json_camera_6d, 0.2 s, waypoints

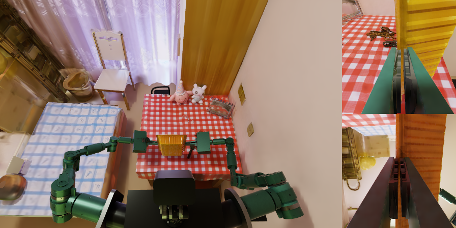R 117 215 1292, -96 10 25, -6 82 -57, 4. L -107 211 1290, 94 14 32, 7 82 -57, 4. Camera 1383, 0 -55 -83
{"right": {"position": [0.117, 0.215, 1.292], "rotation": [0.265, 0.565, 0.781, -0.060, 0.818, -0.572], "gripper": 0.004}, "left": {"position": [-0.107, 0.211, 1.290], "rotation": [0.340, -0.552, -0.762, 0.068, 0.822, -0.565], "gripper": 0.004}}

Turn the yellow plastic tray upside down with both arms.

{"right": {"position": [0.116, 0.217, 1.295], "rotation": [0.230, 0.756, 0.613, -0.124, 0.648, -0.752], "gripper": 0.000}, "left": {"position": [-0.106, 0.213, 1.294], "rotation": [0.265, -0.754, -0.601, 0.132, 0.646, -0.752], "gripper": 0.000}}
